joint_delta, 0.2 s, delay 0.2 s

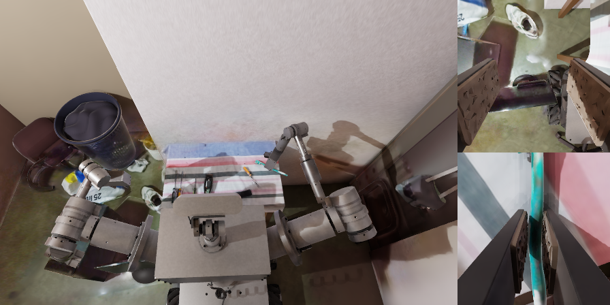R joints 120 -91 -86 -88 33 111 -33, 416 -268 17, -5 16 -99, 83 -54 -13, 10. L joints 87 85 -82 -137 -28 118 -39, 286 443 143, 17 0 -99, -2 -100 0, 50. Camera -191 -49 1241, 50 -1 -87, -3 -100 -1

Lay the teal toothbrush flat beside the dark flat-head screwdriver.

R511502510481505531509490 L500500500500500500500499
